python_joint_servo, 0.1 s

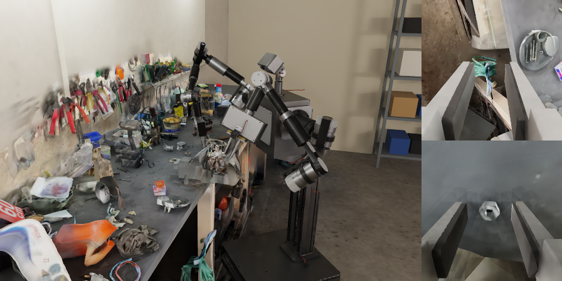R joints 38 54 -45 -116 121 63 68, 285 -345 25, -15 3 -99, -18 -98 -1, 29. L joints -11 43 -40 -100 93 -117 87, 444 428 286, 43 -7 -90, 60 -72 34, 18. Camera 948 1616 805, -32 -88 -34, -94 34 0
right.servo_j([0.669, 0.944, -0.785, -2.031, 2.106, 1.099, 1.191])
right.gripper.move(0.029)
left.servo_j([-0.185, 0.744, -0.701, -1.752, 1.621, -2.044, 1.519])
left.gripper.move(0.018)

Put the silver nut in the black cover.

right.servo_j([0.674, 0.957, -0.809, -2.030, 2.113, 1.078, 1.182])
right.gripper.move(0.028)
left.servo_j([-0.179, 0.744, -0.701, -1.756, 1.621, -2.039, 1.514])
left.gripper.move(0.017)
